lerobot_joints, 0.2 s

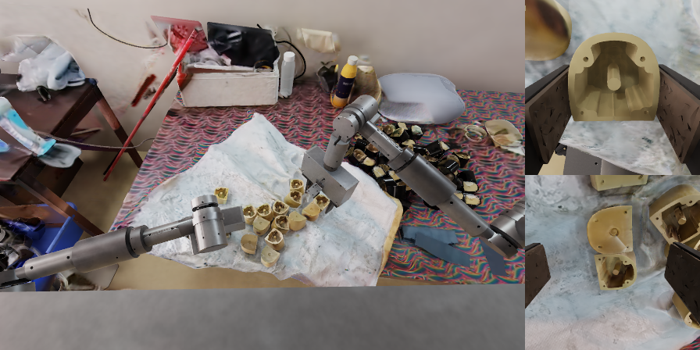R joints 133 -89 -111 -84 38 107 -80, 469 -183 103, 0 0 -100, 81 59 0, 78. L joints 63 106 -36 -92 -8 95 -87, 391 116 42, 21 4 -98, 21 -98 1, 46. Torso joints 243. Base. Camera 87 -3 758, 59 -1 -81, -2 -100 0
{"right_j1.pos": 132.5, "right_j2.pos": -88.8, "right_j3.pos": -111.1, "right_j4.pos": -83.7, "right_j5.pos": 37.9, "right_j6.pos": 106.5, "right_j7.pos": -79.9, "right_grip.pos": 100, "left_j1.pos": 63.3, "left_j2.pos": 106.1, "left_j3.pos": -36.3, "left_j4.pos": -92.0, "left_j5.pos": -8.3, "left_j6.pos": 95.2, "left_j7.pos": -87.1, "left_grip.pos": 59, "t1.pos": 242.8, "forward.pos": 0.0, "left.pos": 0.0, "turn_left.pos": 0.0}

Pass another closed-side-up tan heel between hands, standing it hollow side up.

{"right_j1.pos": 132.5, "right_j2.pos": -88.7, "right_j3.pos": -111.3, "right_j4.pos": -83.7, "right_j5.pos": 38.1, "right_j6.pos": 106.4, "right_j7.pos": -80.0, "right_grip.pos": 100, "left_j1.pos": 63.3, "left_j2.pos": 106.1, "left_j3.pos": -36.3, "left_j4.pos": -92.0, "left_j5.pos": -8.3, "left_j6.pos": 95.2, "left_j7.pos": -87.1, "left_grip.pos": 0, "t1.pos": 242.8, "forward.pos": 0.0, "left.pos": 0.0, "turn_left.pos": 0.0}
